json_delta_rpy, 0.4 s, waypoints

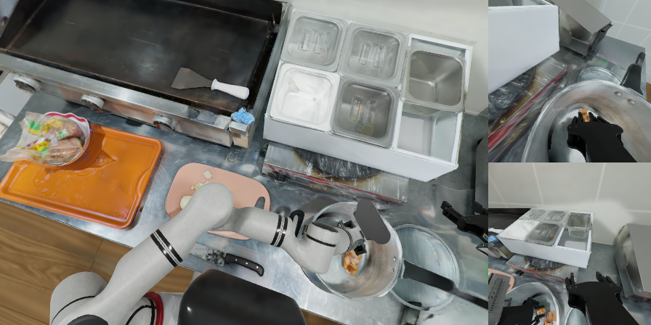R 409 -407 310, 71 22 -67, 29 -96 0, 62. L 319 -268 114, 29 -50 -82, -82 -57 6, 20. Camera 146 20 901, 34 11 -93, 31 -95 0

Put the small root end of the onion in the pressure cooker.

{"right": {"position": {"x": 0.1, "y": 0.0, "z": 0.3}, "grip": 1.00}, "left": {"position": {"x": 4.3, "y": -6.7, "z": -22.4}, "rotation": {"roll": 0.0, "pitch": -2.1, "yaw": -0.8}, "grip": 0.22}}
